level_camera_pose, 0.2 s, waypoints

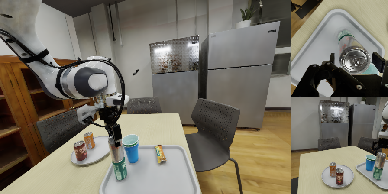R -165 283 412, 0 100 2, -58 -2 81, 76. Camera 482, -2 24 97, 99 10 0
R459571353500600502442498581076

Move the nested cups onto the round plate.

R459560359503600497439504579036
